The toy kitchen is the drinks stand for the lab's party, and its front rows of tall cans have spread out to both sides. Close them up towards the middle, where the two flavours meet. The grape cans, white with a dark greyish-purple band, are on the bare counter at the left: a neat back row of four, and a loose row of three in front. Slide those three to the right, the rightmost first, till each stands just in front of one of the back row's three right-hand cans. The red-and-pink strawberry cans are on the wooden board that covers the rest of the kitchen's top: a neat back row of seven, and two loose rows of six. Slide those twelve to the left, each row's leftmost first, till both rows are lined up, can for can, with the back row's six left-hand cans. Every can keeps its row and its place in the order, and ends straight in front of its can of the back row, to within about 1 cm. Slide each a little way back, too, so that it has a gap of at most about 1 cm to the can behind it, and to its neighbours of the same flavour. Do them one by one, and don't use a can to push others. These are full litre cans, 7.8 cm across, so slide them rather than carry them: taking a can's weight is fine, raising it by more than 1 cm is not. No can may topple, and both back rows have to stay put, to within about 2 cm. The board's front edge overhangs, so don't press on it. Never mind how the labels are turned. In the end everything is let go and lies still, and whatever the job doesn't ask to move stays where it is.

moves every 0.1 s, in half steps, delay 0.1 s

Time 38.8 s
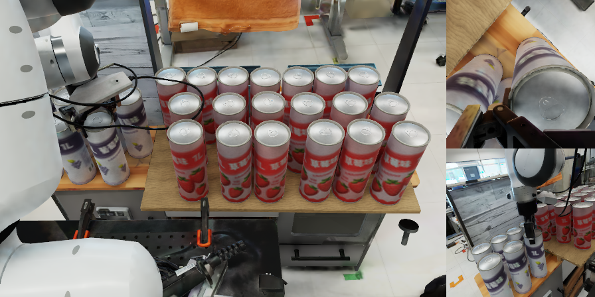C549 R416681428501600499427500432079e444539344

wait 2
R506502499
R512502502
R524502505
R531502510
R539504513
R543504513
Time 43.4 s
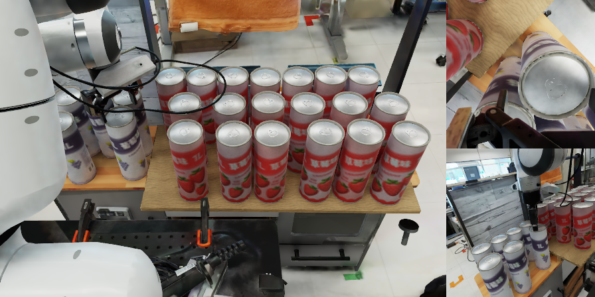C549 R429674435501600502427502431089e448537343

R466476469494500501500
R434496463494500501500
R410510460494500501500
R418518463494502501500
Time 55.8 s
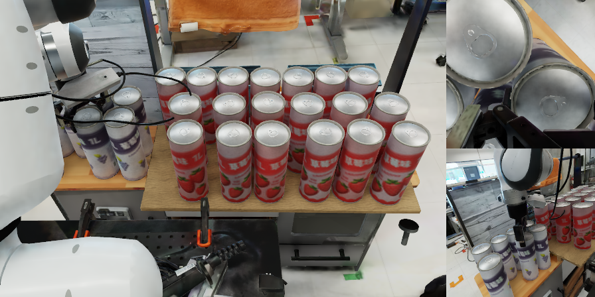C549 R407682433500600500428500431079e441543347

R504500497
R504494497
R502494496
R502494496
R502494498
R502494500
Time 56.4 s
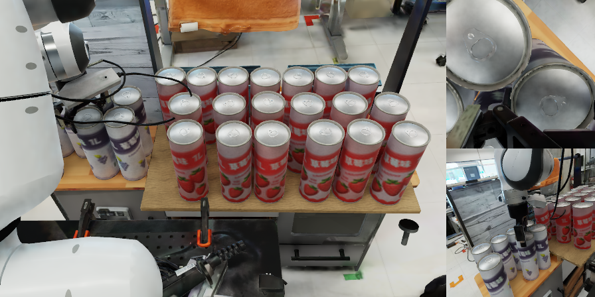C549 R408682432500600500428500431079e441543347

R500494500
R500494500
R500494500
R500494500
R500494502
R498494504
R497494506
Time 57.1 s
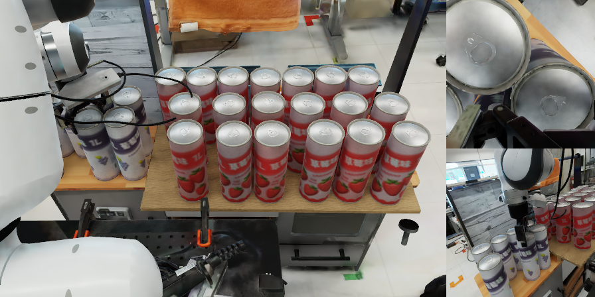C549 R408682432500600499428499431079e441542347

R497494508
R497496508
R497498506
R499500506
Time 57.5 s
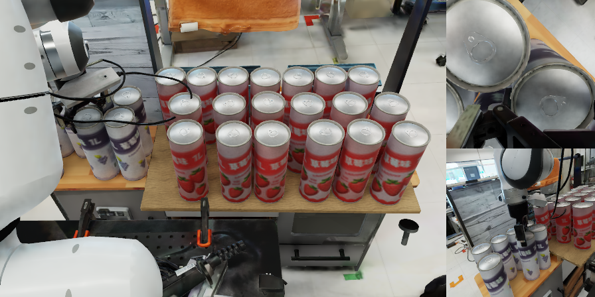C549 R408681432500600499428500431079e441542347

R499500504
R499502504
R499502504
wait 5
R498504500
R498504500
R498506500
R498508500
R498510502
R500510502
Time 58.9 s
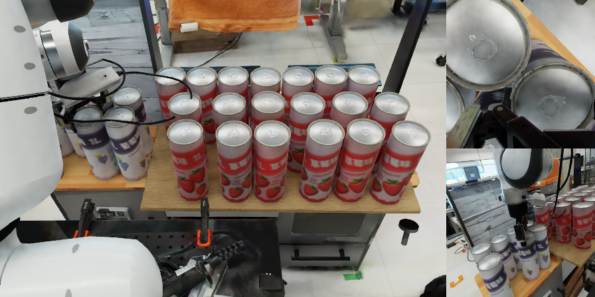C549 R408681432500600499428500431079e441542347

R499506504
R499504504
R499502504
R499502504
R499502504
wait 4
R500502500500500500514
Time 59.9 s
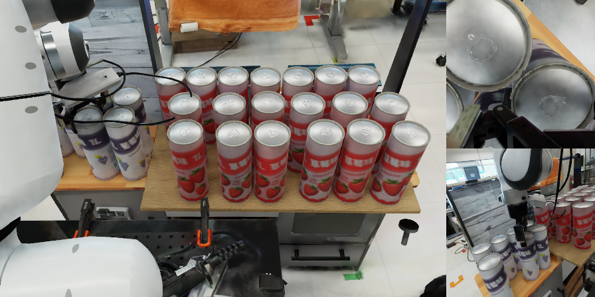C549 R408682432500600499428499431079e441543347

R500500500500500500510
R500496500500500500510
R503500492
R506500483
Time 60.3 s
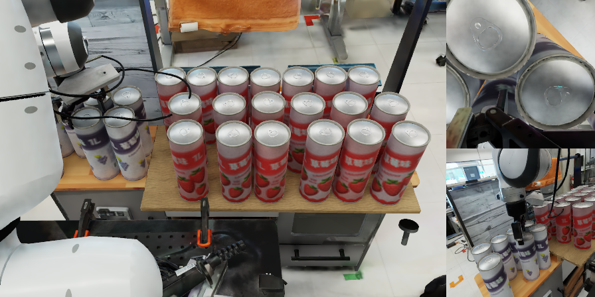C549 R407680435500600501428500431089e441543347

R506494481
R506480481
R506468481
R504460480
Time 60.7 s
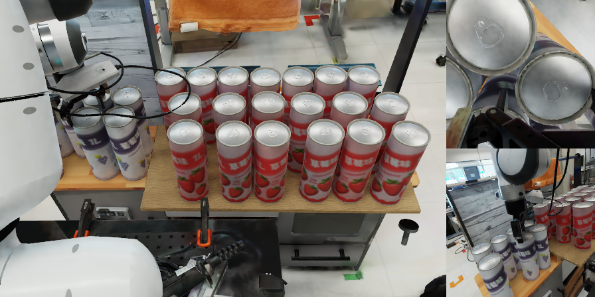C549 R407677435500600501428501431089e441541346

R505458478
R492470471494500499500
R476484467492500499500
R446504461492500499500
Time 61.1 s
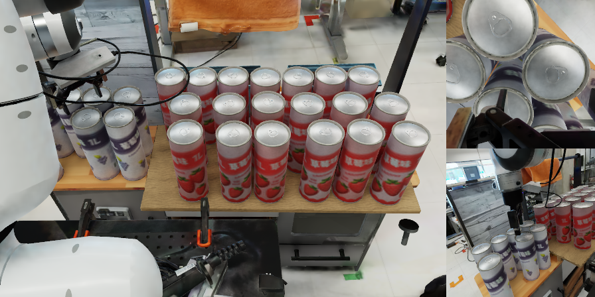C549 R407669437500600502428502431089e441538343

R422516460492502499500
R436524464492504499500
R430528467492506499500
R427534473494506499500
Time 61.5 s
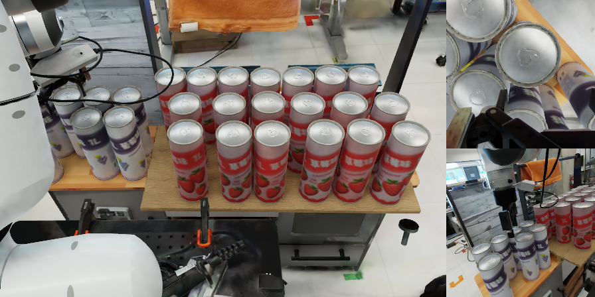C549 R397667434500600502429502429089e438537341

R434538478494506499500
R424542476494506499500
R420544478492506499500
R434542480492506499500
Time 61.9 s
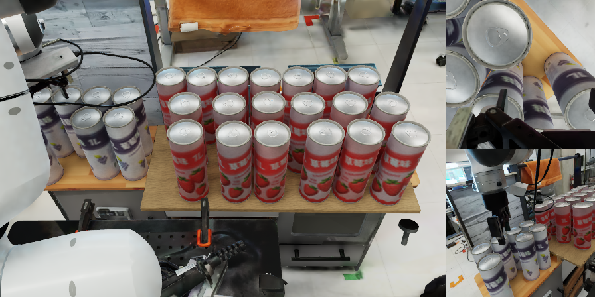C549 R386667432499600502430501429089e434539341

R438542482492506497500
R445542485494508497500
R451542486494508497500
R468540486494506497500
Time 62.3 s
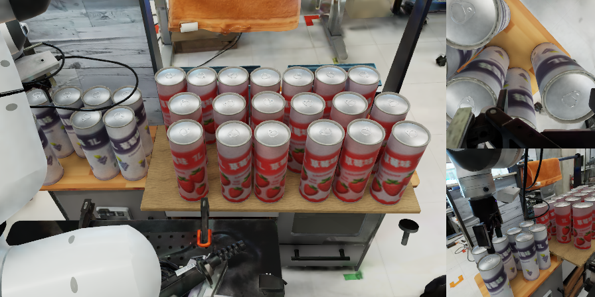C549 R376668431499600502429500429089e430541343

R473538487495506495500
R480538485495506495500
R482536486495506495500
R484536486495506495500
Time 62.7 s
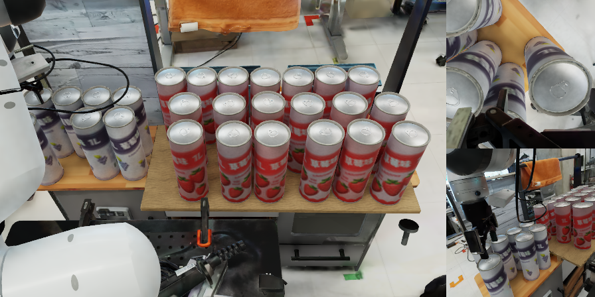C549 R371669430498600502429500430089e428543343

R488536486495506495500
R490536487495506495500
R488536486497504496500
R490536485497504496500
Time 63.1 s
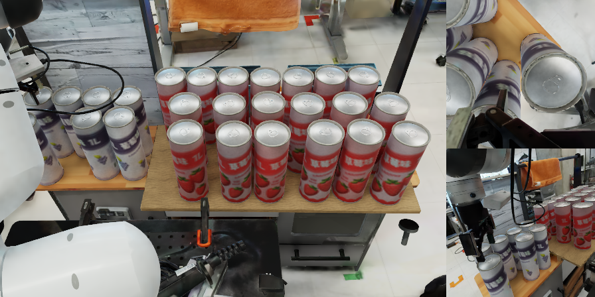C549 R368669430498600501429500430089e427544344

R494536485497504496500
R498536486497506496500
R502534488497506496500
R503534488497506496500
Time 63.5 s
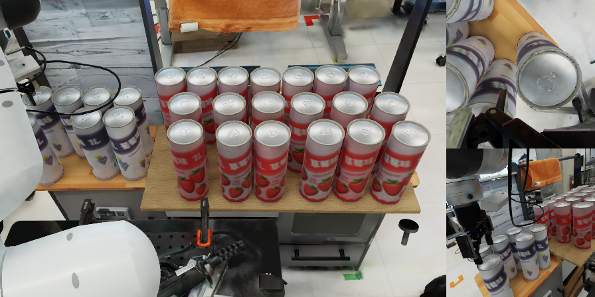C549 R366670430498600501429500430089e426545344

R505534489497506496500
R505534489497504496500
R503530490497504496500
R501522492
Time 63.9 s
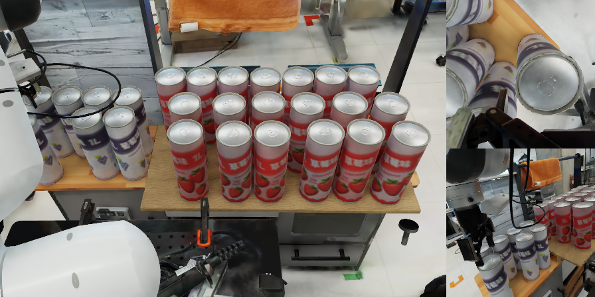C549 R367672429500600501428500431089e426546344

R500508498
hold
R502494502
R504494501
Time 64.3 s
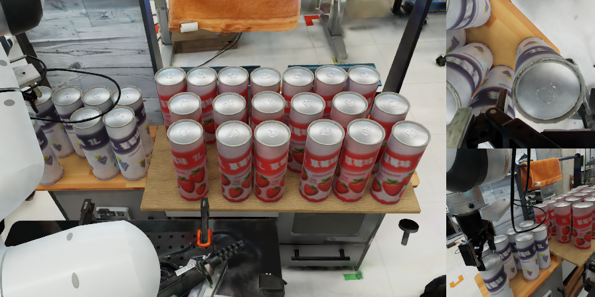C549 R366675428500600500427500431089e425547345

R504496499
R502498496
R502498496
R501498496
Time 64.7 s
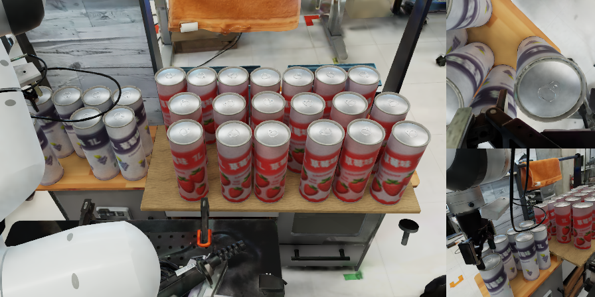C549 R367674429500600500427500432089e426547346

hold
hold
hold
hold
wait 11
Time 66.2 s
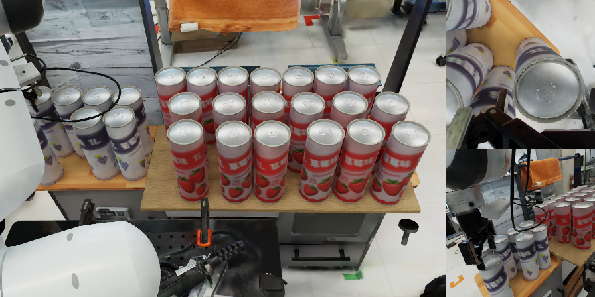C549 R367674428500600500427500431089e426547345

hold
R498500502
R494500499
R494504501
R492506501
R492510503
R491514505
R493520505
R493524505
R493530505
R493534507
R493530509
R491530509
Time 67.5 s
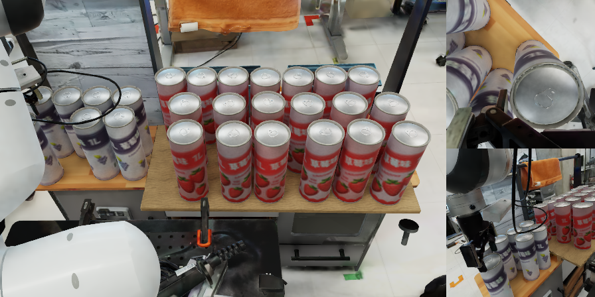C549 R367676427501600499427500431089e425547346

R491530511
R490528513
R490528513
R492530513
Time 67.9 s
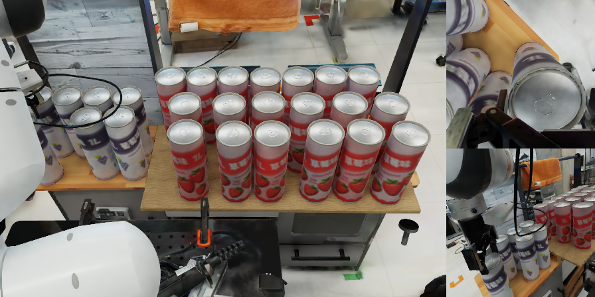C549 R367678427501600498428500431089e425548346

R492528513
R492526513
R492522515
R492518515
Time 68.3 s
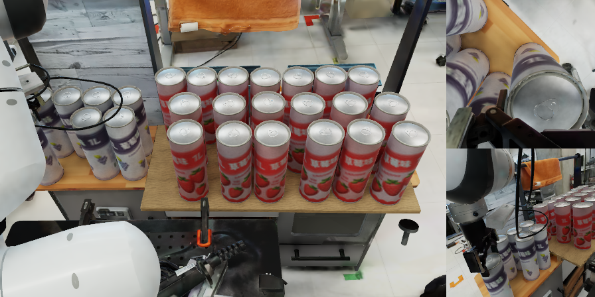C549 R367680426501600498428499431089e425549347

R492514515
R492514515
R492514515
R494514513
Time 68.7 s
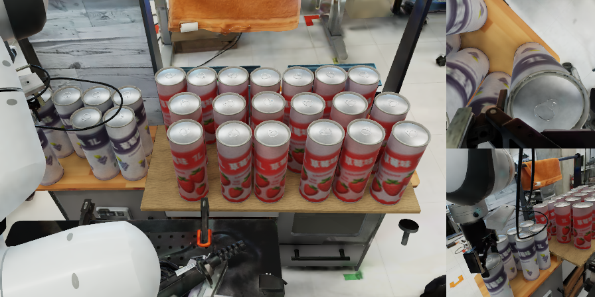C549 R367681427501600499428500431089e425550347

R495510511
R495506509
R495500507
R498498504
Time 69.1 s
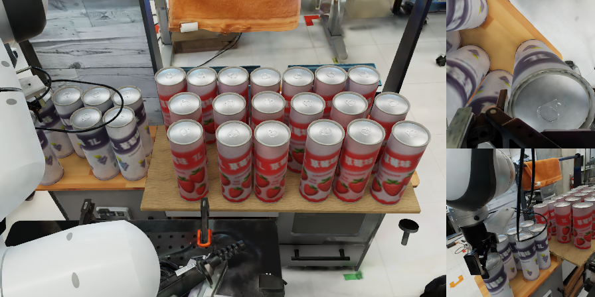C549 R366682428500600500428500431089e424551348

hold
hold
hold
hold
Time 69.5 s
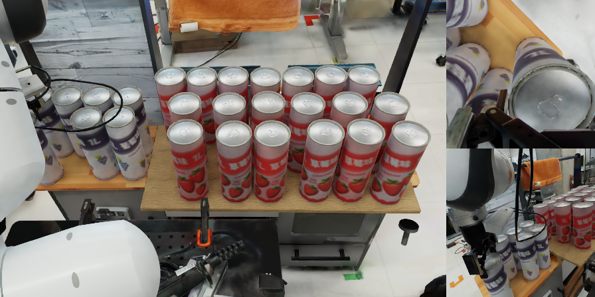C549 R366682428500600500427500431089e424551348

R500500498498500500482
R500500498498500500482
R500500498498500500485
R500500498498500500492
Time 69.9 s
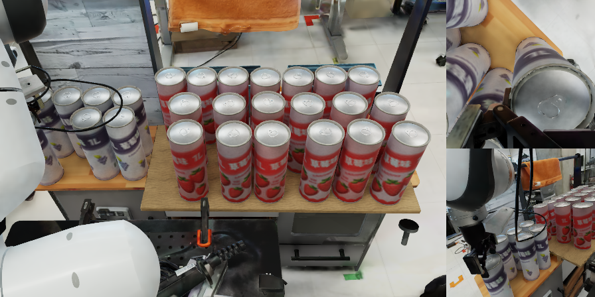C549 R366682428500600500427500431079e424551348

R500500498498500500492
R500500498498500500492
hold
hold
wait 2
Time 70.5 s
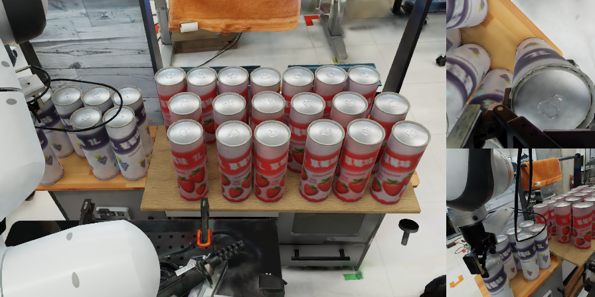C549 R366682428500600500427500431079e424551348

R500496498
R500492498
R500490498
R500486498
R500486498
R500486498
R500486498
R500486498
R500486498
R500486498
R500488498
R500488498
R498490500
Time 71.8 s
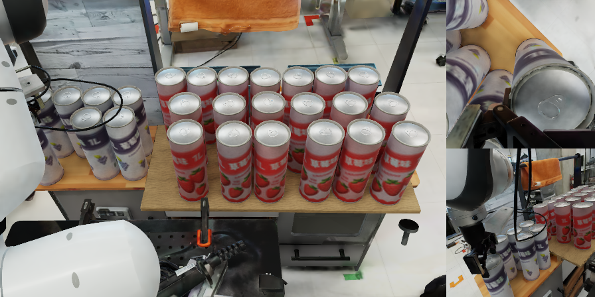C549 R366682428501600499427500431079e424551348

R498490500
R498492500
R498492500
R498492500
R498494500
R498494500
R498494500
R498494500
R498494500
R498494500
R498494502
R498496502
hold
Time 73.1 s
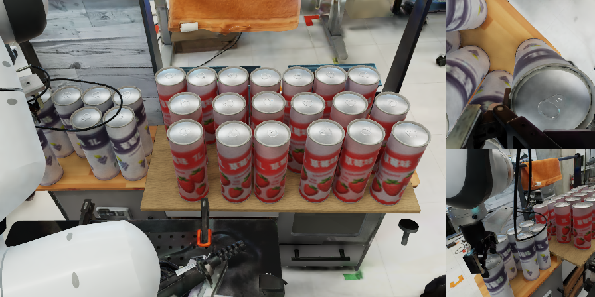C549 R366682428501600499427500432079e424551348

hold
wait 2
R505502505
R513500506
R529500510
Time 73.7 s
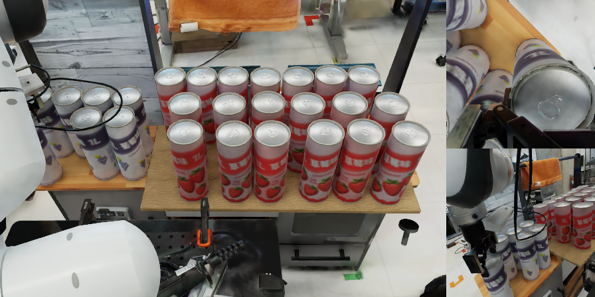C549 R366681428500600499427500431079e424551348

R543500511
R555500513
R563500514
R563498512
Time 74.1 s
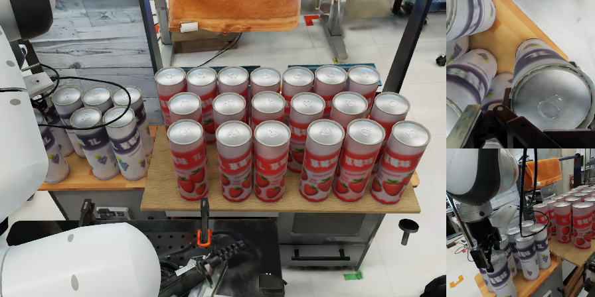C549 R372682430500600499427500431079e427550348

R561498512
R541496507
R535496506
R530496506500500498490
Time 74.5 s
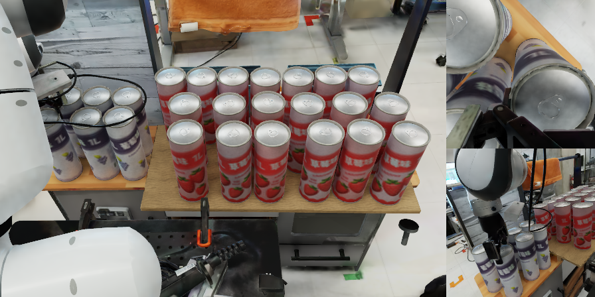C549 R381682432500600499427499431079e431548349

R526498505
R526498505
R524498505
R524498505
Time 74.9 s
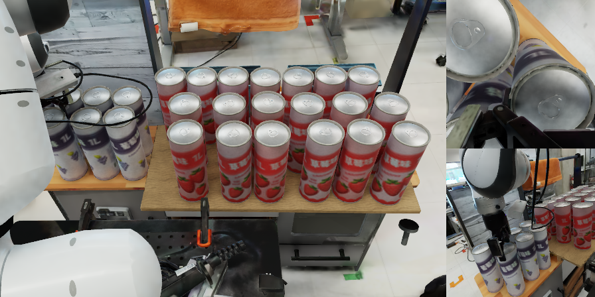C549 R384682432500600499427499431079e432548349

R521498507
R519498506
R513498506
R509500505
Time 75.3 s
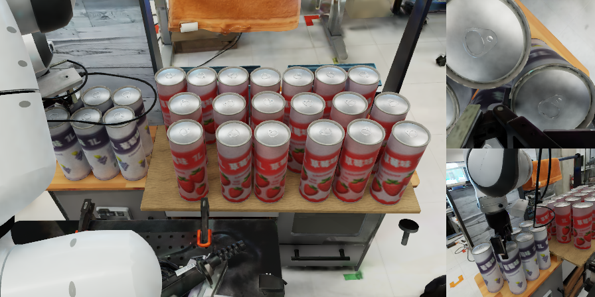C549 R387682432501600498427499431079e433547349

R505502505
R506502503
R505504505
R505506505
R505504505
R505504507
R505502507
R505502507
R505502507
R503502506
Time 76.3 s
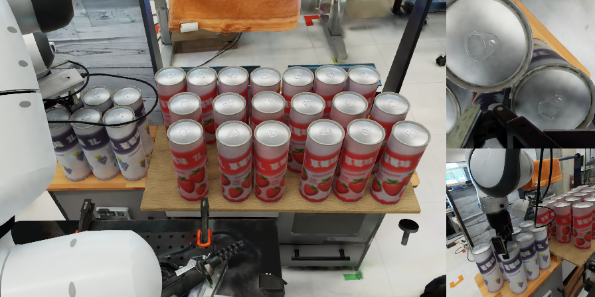C549 R387682432500600499427499431079e433547349

R501502504
hold
R496502501
R496502501
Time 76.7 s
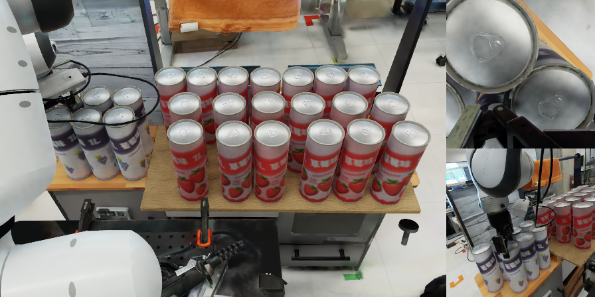C549 R388682433501600499427500432079e433547349

hold
hold
hold
hold
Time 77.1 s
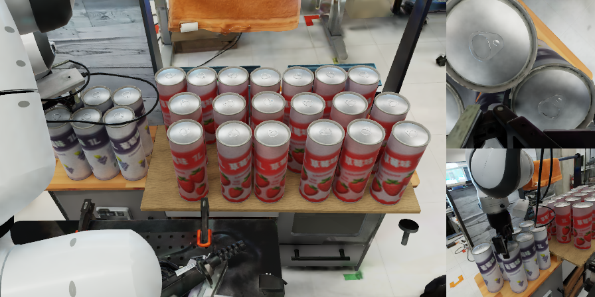C549 R388682433501600499427500431079e433547349

hold
R498500502500500500514
R500498502500500500510
R500496502500500500510
R504502497
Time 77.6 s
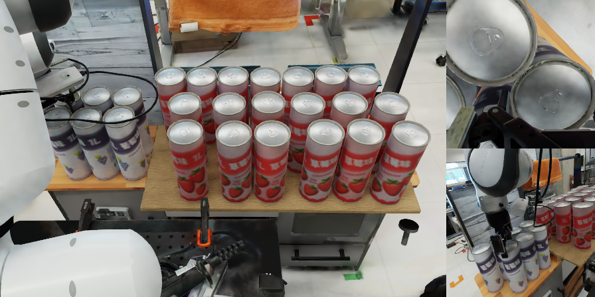C549 R387680434500600501427501431087e433547348

R508508485
R511508479492500497500
R511494479492500497500
R511482477492500497500
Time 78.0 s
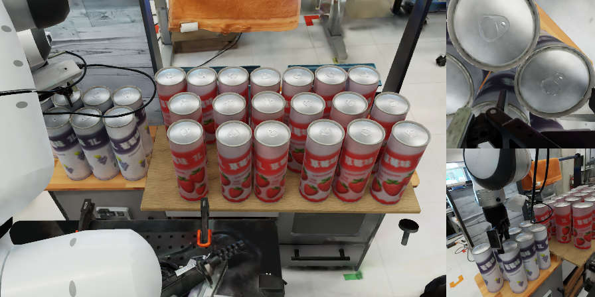C549 R386676436500600502427501432089e433545347

R513470475492498497500
R513462473490498497500
R526458469490504497500
R540454467490508497500
